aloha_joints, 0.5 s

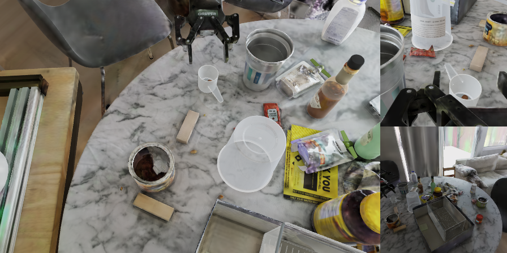R joints 43 52 2 -85 -43 79 -28, 480 217 77, -1 -93 -37, -100 1 0, 70. Camera 414 -177 549, 3 45 -90, 100 -6 0
[0.756, 0.908, 0.031, -1.476, -0.745, 1.386, -0.496, 0.83]

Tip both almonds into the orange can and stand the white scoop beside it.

[0.747, 0.941, 0.028, -1.473, -0.747, 1.415, -0.480, 0.83]
